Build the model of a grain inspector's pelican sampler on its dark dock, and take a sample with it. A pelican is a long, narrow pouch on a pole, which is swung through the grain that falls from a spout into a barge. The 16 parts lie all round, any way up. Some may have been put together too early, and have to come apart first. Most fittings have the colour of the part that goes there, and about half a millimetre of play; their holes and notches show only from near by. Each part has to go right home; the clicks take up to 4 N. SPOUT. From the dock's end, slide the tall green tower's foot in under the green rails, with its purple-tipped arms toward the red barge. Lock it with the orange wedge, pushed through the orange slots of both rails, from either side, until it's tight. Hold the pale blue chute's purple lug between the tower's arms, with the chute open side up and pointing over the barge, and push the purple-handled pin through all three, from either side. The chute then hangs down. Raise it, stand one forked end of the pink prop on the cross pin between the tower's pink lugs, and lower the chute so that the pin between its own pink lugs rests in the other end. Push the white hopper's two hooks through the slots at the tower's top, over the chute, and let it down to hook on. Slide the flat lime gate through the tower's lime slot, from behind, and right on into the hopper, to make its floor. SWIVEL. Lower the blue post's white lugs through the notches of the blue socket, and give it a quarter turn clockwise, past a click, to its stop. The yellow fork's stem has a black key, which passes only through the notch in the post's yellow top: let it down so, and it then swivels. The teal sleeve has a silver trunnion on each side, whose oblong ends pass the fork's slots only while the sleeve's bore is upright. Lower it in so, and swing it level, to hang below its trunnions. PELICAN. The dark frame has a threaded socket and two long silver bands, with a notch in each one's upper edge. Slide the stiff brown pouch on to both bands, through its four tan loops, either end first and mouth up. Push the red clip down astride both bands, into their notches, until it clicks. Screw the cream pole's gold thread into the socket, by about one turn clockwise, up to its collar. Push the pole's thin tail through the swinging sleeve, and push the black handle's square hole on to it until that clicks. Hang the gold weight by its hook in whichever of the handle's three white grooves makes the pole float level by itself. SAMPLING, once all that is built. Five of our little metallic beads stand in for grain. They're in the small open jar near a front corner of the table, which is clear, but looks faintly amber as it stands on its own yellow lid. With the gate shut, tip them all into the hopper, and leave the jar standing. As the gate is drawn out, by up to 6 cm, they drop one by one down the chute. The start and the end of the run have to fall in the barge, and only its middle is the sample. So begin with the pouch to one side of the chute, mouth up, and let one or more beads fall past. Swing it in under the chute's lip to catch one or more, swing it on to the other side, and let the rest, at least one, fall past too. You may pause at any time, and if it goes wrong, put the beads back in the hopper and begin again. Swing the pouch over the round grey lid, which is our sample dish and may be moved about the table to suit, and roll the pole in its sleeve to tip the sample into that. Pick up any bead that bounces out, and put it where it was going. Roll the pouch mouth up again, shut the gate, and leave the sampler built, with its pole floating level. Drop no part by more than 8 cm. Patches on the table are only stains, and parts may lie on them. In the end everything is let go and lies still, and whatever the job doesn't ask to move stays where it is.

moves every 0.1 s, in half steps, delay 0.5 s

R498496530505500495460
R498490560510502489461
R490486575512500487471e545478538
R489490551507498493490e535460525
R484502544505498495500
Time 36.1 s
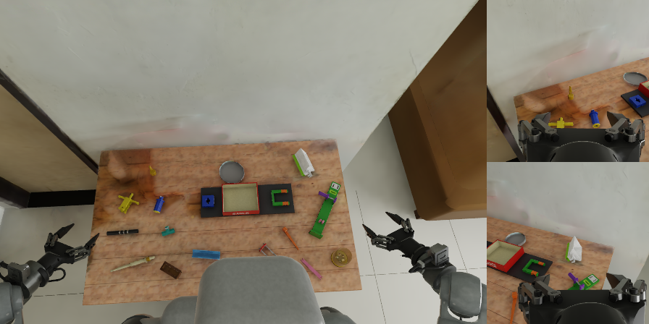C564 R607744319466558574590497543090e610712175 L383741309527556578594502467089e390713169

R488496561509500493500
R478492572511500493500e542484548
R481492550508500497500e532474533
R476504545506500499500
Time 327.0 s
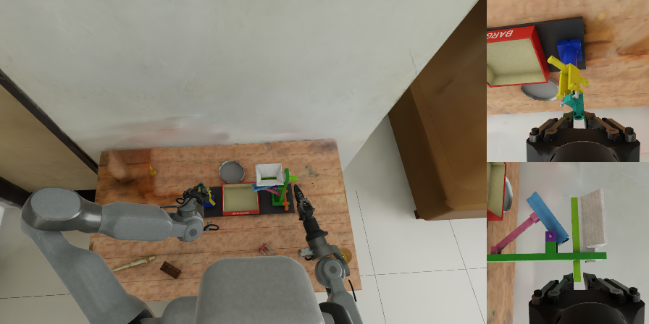C564 R550764355471501596499400501018e591757192 L463779360503572569400500504017e391673299

L502514488
L502514484
L500514482
L501514480
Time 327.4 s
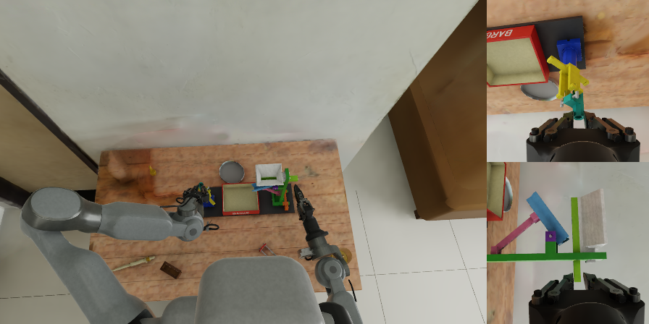C564 R550764355471501596499400501018e591757192 L463779361503572569400500504017e391673299

L498514482
L496514481
L494514483
L492514485
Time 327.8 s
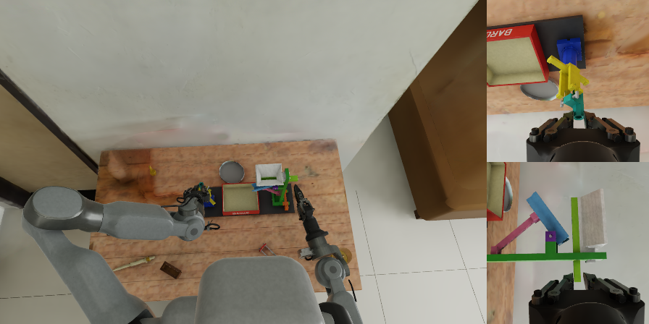C564 R550764355471501596499400501018e591757192 L463779361502572569400500503017e392673299

L492514487
L493516489
L497516490
L497518490
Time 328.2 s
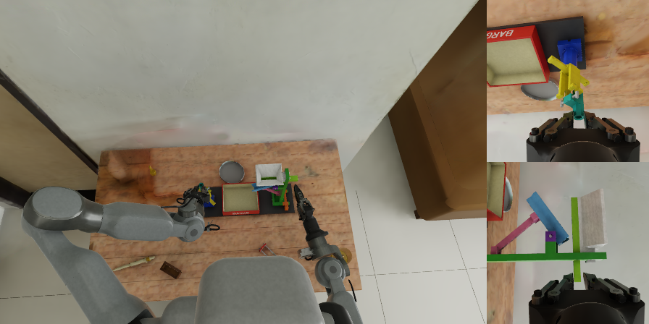C564 R550764355471501596499400501018e591757192 L463779360502572569400500503017e392673299

L497518490
L498518488
L498518486
L498516486
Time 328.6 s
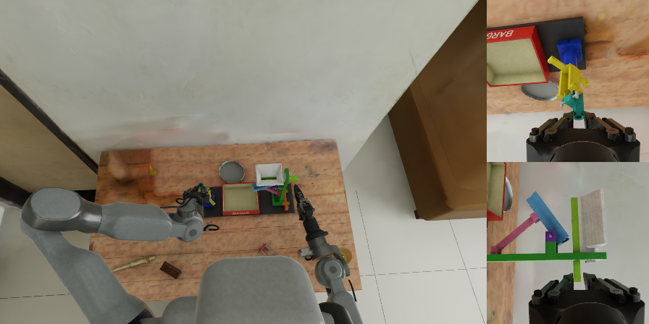C564 R550764355471501596499400501018e591757192 L463779360503572569400501504017e391673299

L496516485
L496518485
L498518486
L498516486
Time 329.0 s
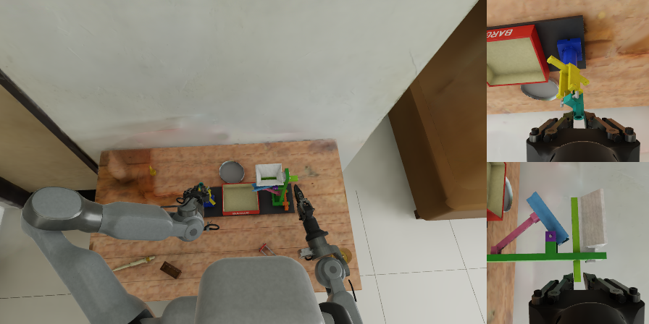C564 R550764355471501596499400501018e591757192 L463779361503572569400500504017e391673299

L496510485
L496504485
L498506486
L499508490
L499502496
L499502496
L499502496
L499502496
L499502496
L499502496
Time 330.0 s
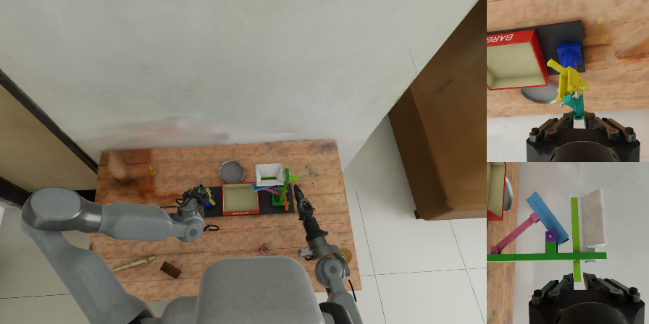C564 R550764355471501596499400501018e591757192 L463779359503574568400500504017e391673299

L500500500500498500490
L500498502500496500490
L500500500
L500504500
L498504500
L496502499
L496502501
L497502504
L499500506
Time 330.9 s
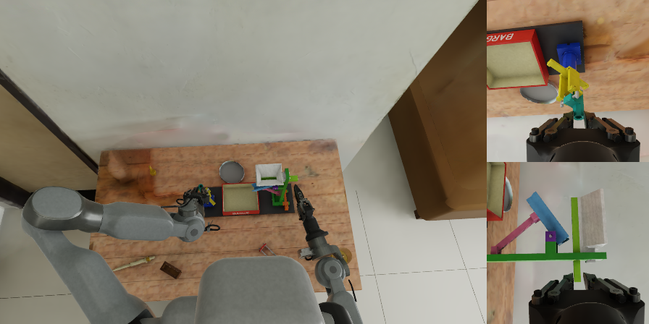C564 R550764355471501596499400501018e591757192 L463779359501574568400500502017e392673299

L501500504
L504500503
L506500501
L506498501
L504498499
L503498496
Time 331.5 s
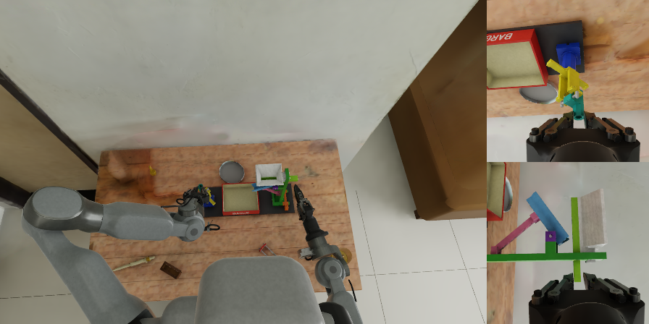C564 R550764355471501596499400501018e591757192 L463780360501574568400500502017e392673299

L503498496
L501498496
L497498495
L496498497
